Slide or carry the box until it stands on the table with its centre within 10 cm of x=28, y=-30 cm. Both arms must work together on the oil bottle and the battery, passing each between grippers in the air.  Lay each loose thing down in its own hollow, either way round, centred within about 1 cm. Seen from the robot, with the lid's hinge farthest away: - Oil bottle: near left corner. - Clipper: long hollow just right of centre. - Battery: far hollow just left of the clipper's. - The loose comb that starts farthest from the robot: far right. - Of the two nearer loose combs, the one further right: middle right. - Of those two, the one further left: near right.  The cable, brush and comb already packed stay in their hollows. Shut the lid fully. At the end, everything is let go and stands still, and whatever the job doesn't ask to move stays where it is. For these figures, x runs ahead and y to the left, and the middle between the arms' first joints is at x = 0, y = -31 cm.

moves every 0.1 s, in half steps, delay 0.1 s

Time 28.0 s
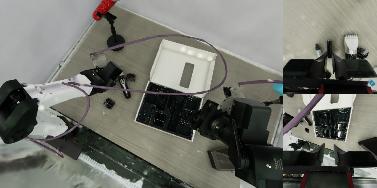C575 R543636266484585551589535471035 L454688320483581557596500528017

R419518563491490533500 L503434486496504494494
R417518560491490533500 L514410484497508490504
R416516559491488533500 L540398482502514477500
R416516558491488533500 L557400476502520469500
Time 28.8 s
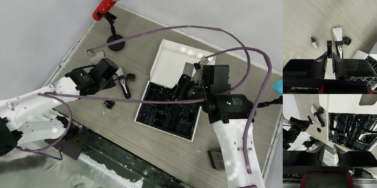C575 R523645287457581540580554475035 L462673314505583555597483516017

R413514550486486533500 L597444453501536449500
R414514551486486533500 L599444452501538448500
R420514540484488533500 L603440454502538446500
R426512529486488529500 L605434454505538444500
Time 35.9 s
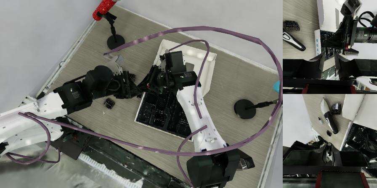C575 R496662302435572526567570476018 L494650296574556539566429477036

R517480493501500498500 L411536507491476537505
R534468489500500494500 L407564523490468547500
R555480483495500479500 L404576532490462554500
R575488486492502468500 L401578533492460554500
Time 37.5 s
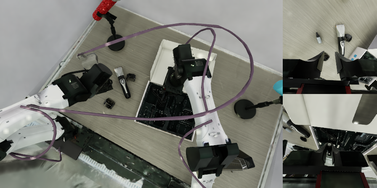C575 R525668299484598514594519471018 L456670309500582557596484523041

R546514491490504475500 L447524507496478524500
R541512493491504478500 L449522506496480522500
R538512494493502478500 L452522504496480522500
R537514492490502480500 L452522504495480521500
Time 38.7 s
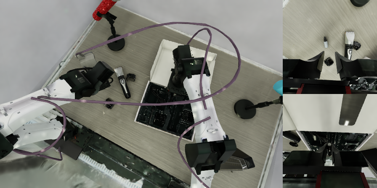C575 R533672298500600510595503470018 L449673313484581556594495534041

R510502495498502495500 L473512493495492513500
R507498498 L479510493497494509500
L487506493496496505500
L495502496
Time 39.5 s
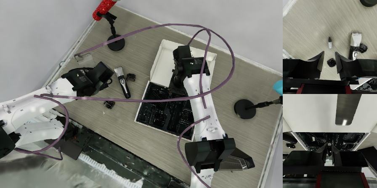C575 R535672297503600508595499469018 L445675312477581553592501538042

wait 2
R504516501500500500506 L501516504
R511534504 L499532508
R509542503 L498550512500500500500
R508542503 L498564512
R502526505 L503562510
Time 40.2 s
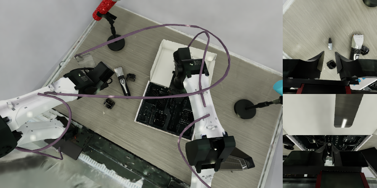C575 R536677296503600506595499468018 L445679313475582552592502540042

R499514508506498502500 L506556508
R498506506 L510544508504504495500
R498498506 L509536505504504495500
R499496502 L507528505503504497500
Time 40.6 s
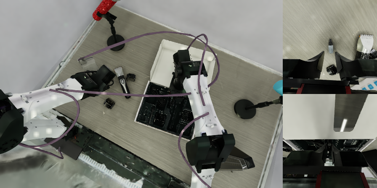C575 R536680297503600506595499468018 L444687313475582552591503540042

R498496499 L505522504
R498496499502498501514 L504516501503504499495
R498494499502498501510 L503512499501504498495
R501494498502498501507 L501508498501504498492
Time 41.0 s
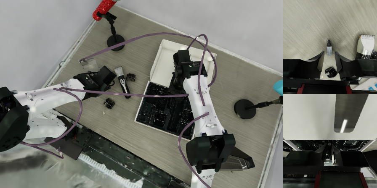C575 R536680297503600507595499468024 L445689314476581553591501540039

R499496497 L499508496500504500492
R498496499 L498508495500504500492
R499496502 L498508495500504500492
R499496504 L499506496500502500492
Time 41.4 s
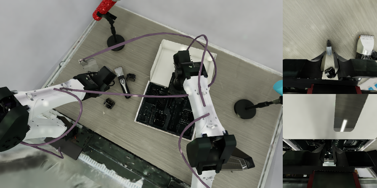C575 R536680297503600507595499469027 L445689314476581553591501540030

R499496504 L502502501500502500492
R499496504 L504498501501502498492
R499496504 L504498501501502498492
R499496504 L503500499500500500492
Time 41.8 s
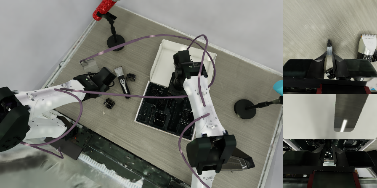C575 R536680297503600507595499469027 L445690314476581553592501539018

R499496504 L501500498500500500493
R499496504 L501500498498500499494
R499496504 L501500498498500499495
R499496504 L501500498498500499495
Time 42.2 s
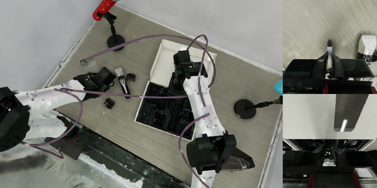C575 R536680297503600507595499469027 L445690314476581553592501539012

R499496502 L501500498498500499495
R497474501 L503476499498500499506
R498452499499500502500 L503452497
R477436498504500514513 L522436491500508489500
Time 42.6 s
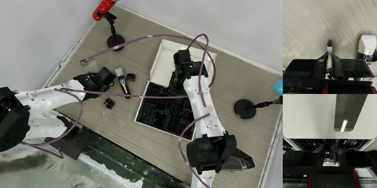C575 R536678298503600509595500469027 L445690313476581553592502539012

R460442488501500526513 L544424488503516480500
R443462476497498539510 L564432480502524471500
R430460476500498549500 L576442471500530468500
R422456481505500553500 L583450468499534466500
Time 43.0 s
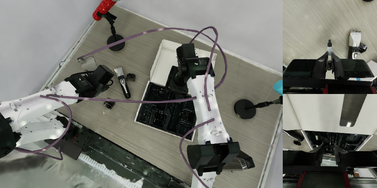C575 R531668299492599515595512470039 L450681312487582556594492534012

R419456484506500555500 L587450469499534466500
R415458494509502558500 L591446470501534462500
R413462499509500560500 L596444474501534460500
R413464499509500560500 L601440478503536456500
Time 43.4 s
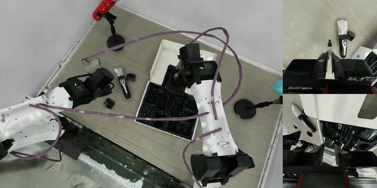C575 R521659297468593519589536472039 L459676306507584554596479520012

R412462503510500561500 L607434480505536455500
R416462502511500559500 L608430481506536453500
R420460504512500555500 L613426480506536451500
R440470507509500541500 L613422480507536450500
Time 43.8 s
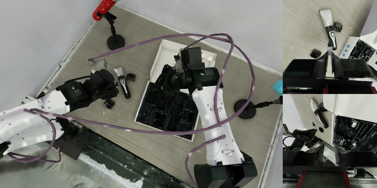C575 R511654296447581524577558474039 L470672302528582550593464506012

R461482508505500527500 L611420480509536450500
R475496506502498518500 L591428488510528459500
R481506500498498512500 L584428489510526459500
R484510497497498509500 L577432491509524463500
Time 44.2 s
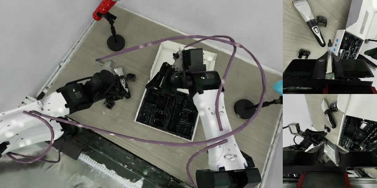C575 R507649298438573528569568477039 L481667298547576545586450495012

R487512495495498507500 L575432492509524463500
R489512494496498505500 L568436492509522467500
R491508497 L562442492509520469500
R492506497 L558446493509518474500
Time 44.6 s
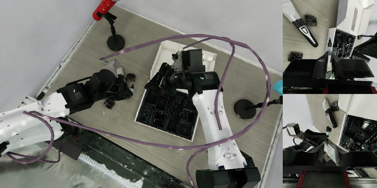C575 R506650298436572528568570476039 L486664297557571542580442489012

R496504499 L553450493509516475500
R496502499 L549454494508514477500
L546456495507514479500
L546458495507514479500
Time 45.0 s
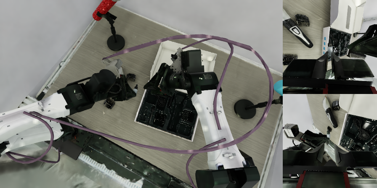C575 R505650297435571527567570476039 L490661296564566540576436485012

L544460496507512481500
L539464499506510483500
L534466499505508485500
L530468500507508487500
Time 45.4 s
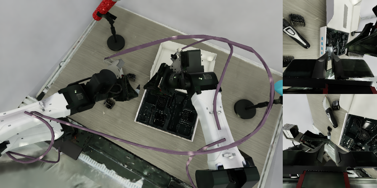C575 R505650297435571527567570477039 L493659295567564538573434482012

L529468502507508487500
L527468501507508487500
L527468501507508487500
L525470502506506489500
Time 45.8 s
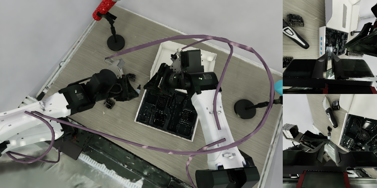C575 R505650297435571527567570477039 L493659295568563537572433481012

L520474503505504491500
L512484502502502494500
L504496501
L498504499
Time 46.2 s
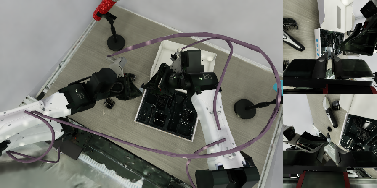C575 R505650297435571527567570477039 L497655296572558537568430478012

L496504499
L496504501
L496504501
L496504501
L496504499
L496504499
L498504499
L496504499
R491510501 L498504499
R480516503 L498504499
R469524504 L498504499
R463530508 L498504499
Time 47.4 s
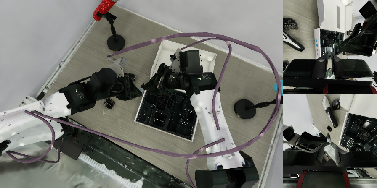C575 R504651297435571526567570476040 L497655295573558537568430478012

R473526512 L498504499
R480526516 L498504499
R486528521 L497504501
R485532520
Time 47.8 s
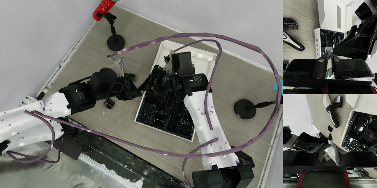C575 R499653296435571526567570476040 L496655295572559537568430478012

R483532519
R481536519500502500495
R479538518500500500495 L504496499
R479538518500500500493 L505494498
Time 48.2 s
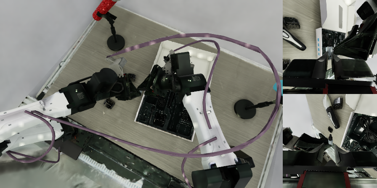C575 R498654297435571527567570476037 L495656296570560537570432479012

R479540518 L507490498502502494500
R481538517 L509488499503502492500
R483536517 L511484500503502492500
R484534516 L511482500503502492500
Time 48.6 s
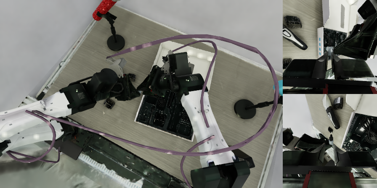C575 R497655298435571526567570475032 L495658295569562537571433480012

R484532516503500499495 L511482500503502492500
R484532516503500499495 L511482500503502492500
R484532516503500499492 L511482500503502492500
R487530506500498500492 L504490501
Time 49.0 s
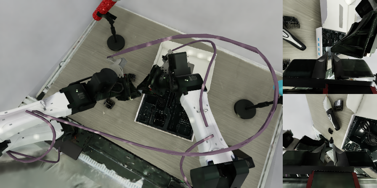C575 R497656299436571528567570475028 L496657295571560537569431479012

R492514504500498500492 L500496500
R503496499500500500492 L490506505501496504500
R507484498501500503492 L487508508500494506500
R507484498502500501492 L487510506500494506500
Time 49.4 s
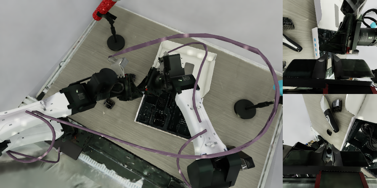C575 R494661300436572526568569475019 L498655294575556535565428477012

R507486498502500501493 L487510506499496508500
R507486498502500501494 L488510504499496508500
R507486498502500501495 L490510505500496506500
R507486498502500501495 L490510503500496506500
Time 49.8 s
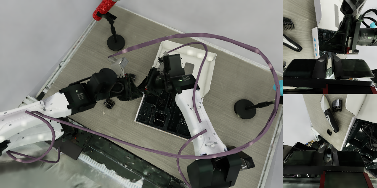C575 R494661300435572526567570475013 L498654294575556535565428477012

R505488498502500501506 L490510503500496506500
R503488497 L490510503500496506500
R503488497 L492510504500498506500
R503490497 L492512504
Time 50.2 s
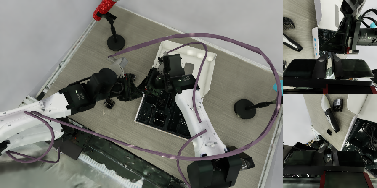C575 R494661300435571526567570476013 L498654294574557535566428477012

R503492497 L492512504
R503492497 L493514502
R503494497 L492514504
R503494497 L493514502
R501496496 L493516502
R501496496 L493516502
R501496496 L493516502
R501498496 L493516502
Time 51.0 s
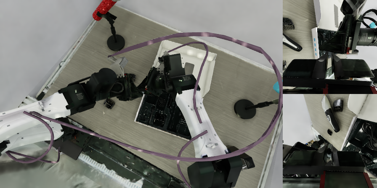C575 R494660300435571527567570476013 L498653294575556536565428477012

L493516502
L493516502
L493514502498498506524
L493514502498498506524
L495514502499498504519
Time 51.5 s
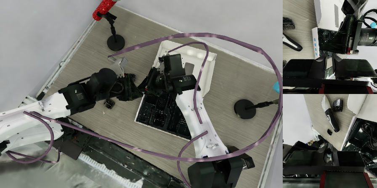C575 R495660299436572527568570476013 L497654294574557536567429477026

R493502502 L502504501
R493504502 L502504501
R493504502 L502504501
R495504502 L502504501
R495502502 L484492492
R495502502 L467478484
R497502503 L445480476504504508531
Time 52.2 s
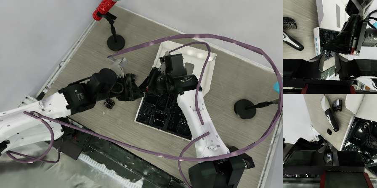C575 R495659299436572527568570476013 L497654294573558536567430477036

R499504504 L425482472505508517531
R522496499498504493500 L423500473510514527522
R535486491498504489500 L435516469512524532500
R534496480499504474500 L447526469513530534500
